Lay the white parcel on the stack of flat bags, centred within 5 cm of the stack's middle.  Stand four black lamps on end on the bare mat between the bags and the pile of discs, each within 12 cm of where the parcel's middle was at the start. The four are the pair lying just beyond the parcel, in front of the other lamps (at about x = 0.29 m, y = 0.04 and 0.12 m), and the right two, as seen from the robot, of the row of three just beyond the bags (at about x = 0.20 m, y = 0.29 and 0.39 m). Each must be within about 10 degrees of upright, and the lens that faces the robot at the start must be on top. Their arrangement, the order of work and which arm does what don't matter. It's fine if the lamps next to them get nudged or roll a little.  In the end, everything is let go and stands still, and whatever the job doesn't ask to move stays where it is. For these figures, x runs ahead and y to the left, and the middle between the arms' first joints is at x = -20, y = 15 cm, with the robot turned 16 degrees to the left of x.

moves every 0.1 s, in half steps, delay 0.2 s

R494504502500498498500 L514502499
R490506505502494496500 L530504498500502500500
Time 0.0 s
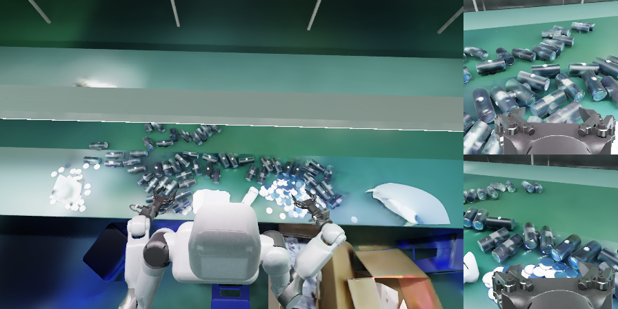C567 R605791316471556578594499535090e567774192 L412792319524557579596499472089e408750174

R482510507503484486500e530468470 L570508498504514506500e482476493
R482512507503478478500e546452461 L596512498509524511500e466468496
R480520499500468468500 L616514493513540517500
R480516503502462464500 L616512495517550523500
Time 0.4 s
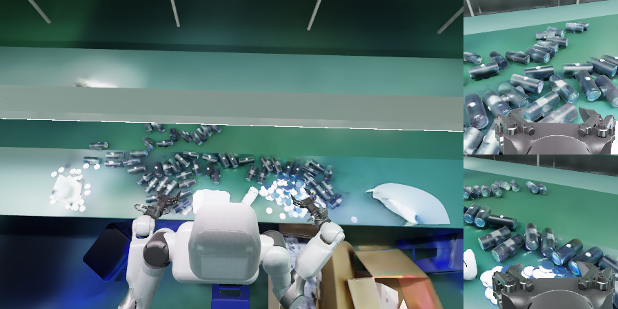C567 R603792318470556578591491541090e570772190 L421793319526555579594504466089e405748174

R482512503504460462500e567448484 L606512493518558527500
R486510503504458462500e573438481 L598510494520562529500
R486516499502458460500 L588510499522562531500
R488514503504458460500 L586510497522562531500
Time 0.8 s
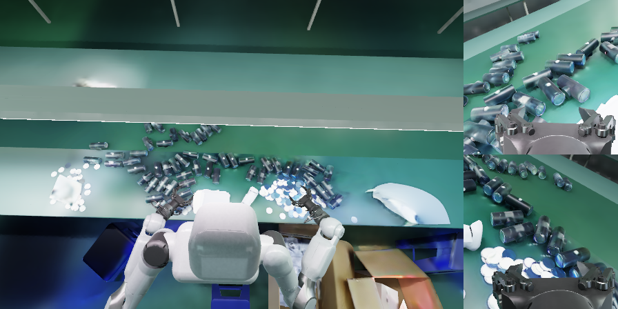C567 R599795319465563570568465565090e582763186 L445795318547552571568530433089e389744182

R486510503506458462500e556452501 L584510497522562531500
R486508505506458460500e558448500 L586510499522564531500
R484512501501458458500 L584508499524564531500
R482510503504458460500 L582506499524562531500
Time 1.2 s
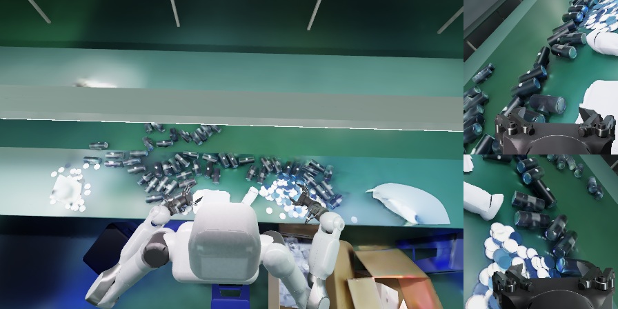C567 R598796320465569564538448577090e591755186 L461797318563554556529551419089e374744199

R482508505506458462500 L584508497522562531500
R484508505506458462500 L584506499524564531500
R482508505506458462500 L580506503526564530500
R482508505506458462500 L580506503524564531500
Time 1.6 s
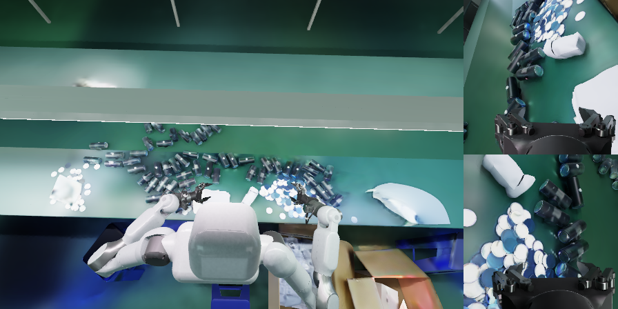C567 R595799320469577556497440580090e599749188 L477799317570562534478565427089e366750226

R482508505506458462500e533468514 L580506503524562531500
R482506505506458462500e537460512 L580506503526562530500
R482510501504458460500 L578508499524564531500
R480510501504458460500 L574510499524564531500
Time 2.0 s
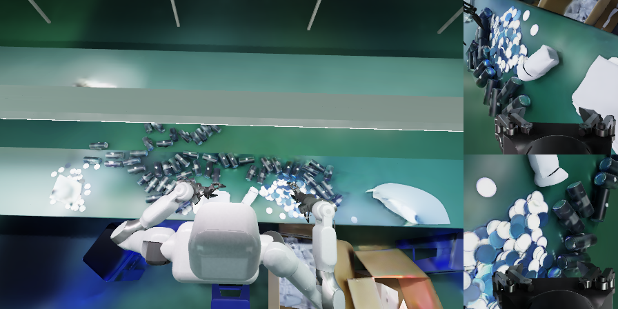C567 R593800322476582552457443570090e605745191 L493801316565574514435565460089e377765252

R478508503506458462478e535454516 L570512502526564532500e577492646
R478506507506458462478e541442515 L570514498524564533500e579472649
R480514499502460464484 L572518498524562533500
R478512501502464470500 L578524495522560531500
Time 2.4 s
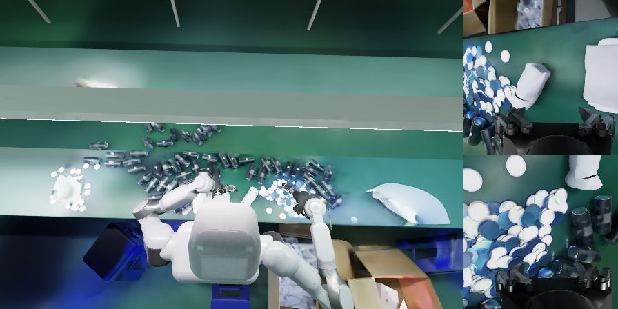C567 R591801323487585551424458550079e610739193 L508803315550587501414550507089e394769280

R478512503503474476500e536446524 L576526491518546525500e596460596
R476510503503478482500e542434527 L569528490513532517500e579454579
R478514495497484488500 L544524495507516512500
R486512499498492494500 L526518494502506506500
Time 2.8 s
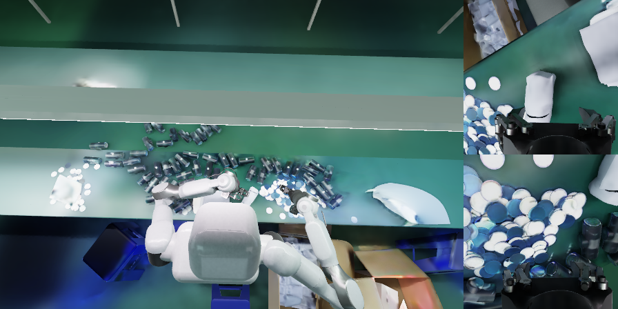C567 R588803325494586551408475531069e616731197 L524807314533595498416530546089e414764301

R490506501e517472517 L510510499e505480520
R494504498e513474511 L504506498e497480516
R498502496 L496502504
L496502502
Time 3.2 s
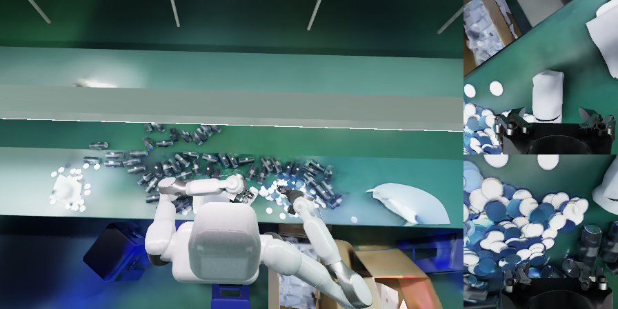C567 R586805325495586551406479526069e620725201 L530810312529596498418526551089e420760307

hold
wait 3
L506516498
L512530495
L523558489498506500500e513490511
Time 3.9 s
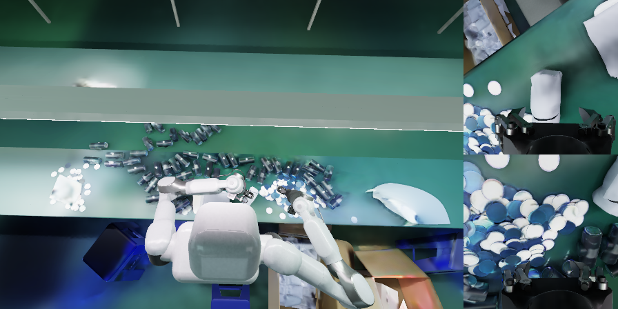C567 R586805325495586550406479526069e621723201 L530810313529596499418525551089e420758308

L531578488498510500500e519488515
L522578499
L518568495
L514546493e513486513
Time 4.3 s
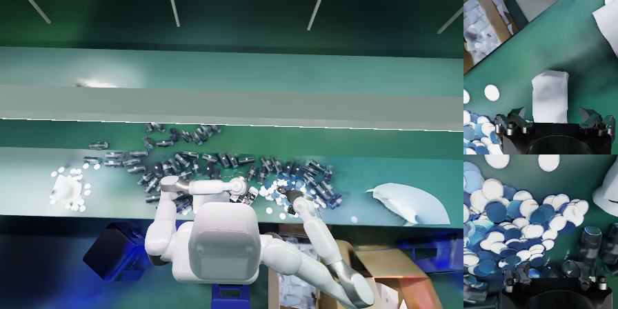C567 R586805325495586550406479526069e621723201 L535822312530595498420526554089e423758309

L508528494e509472523
L500510506502500502460
L500504502502500500460
L502500500502500500460
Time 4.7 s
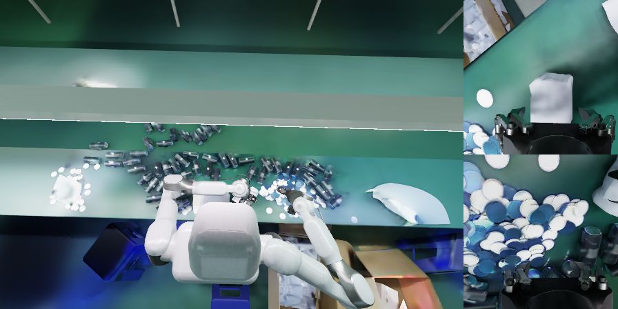C567 R586805325495586550406479526069e621723201 L537830311529596497420526554084e425756311

L500500500500500500460e501488510
L500502500500500500460e501488510
L500502502500500500460
hold
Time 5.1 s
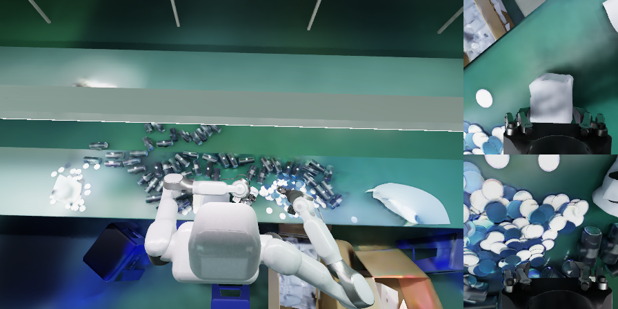C567 R586805325495586550406479526069e621723201 L537830311529596497420526554069e426755312

hold
L494484500
L488470501
L460442498
L434424496e431442520
